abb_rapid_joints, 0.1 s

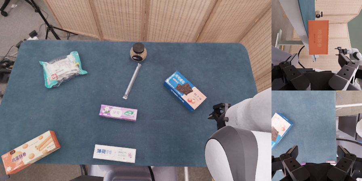R joints 0 -40 -1 -154 1 112 45, 325 -250 300, -3 3 -100, -100 2 3, 85. L joints 75 64 26 -96 -43 58 48, 77 584 24, 59 -81 1, -1 1 100, 85. Camera 241 -5 842, 35 3 -94, 9 -100 0
T_ROB_R: MoveAbsJ [-0.3,-40.4,-0.6,-153.9,1.0,112.0,45.3], vmax, fine, tool0;
T_ROB_R: g_MoveTo 84.9;
T_ROB_L: MoveAbsJ [75.2,64.3,25.8,-95.9,-42.6,58.0,48.3], vmax, fine, tool0;
T_ROB_L: g_MoveTo 84.9;

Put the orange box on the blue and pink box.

T_ROB_L: MoveAbsJ [73.4,62.8,25.7,-99.0,-42.9,59.6,48.5], vmax, fine, tool0;
T_ROB_L: g_MoveTo 85.0;
